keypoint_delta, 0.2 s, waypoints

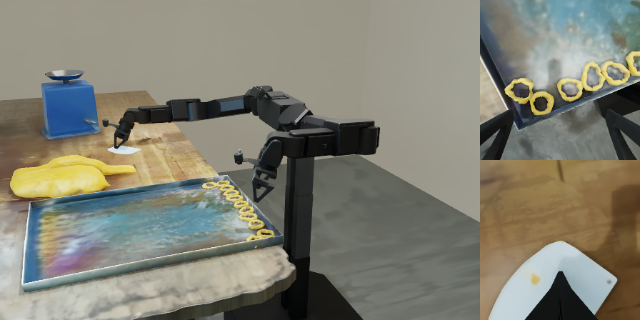R -592 714 2143, -45 89 -6, -12 1 99, 0. L 55 597 1344, -31 95 2, 6 0 100, 99. Base. Camera 730, 0 34 94, 100 0 0

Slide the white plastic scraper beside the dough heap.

R502515500504502501505502501 L500500500500500500500500500 B500500500
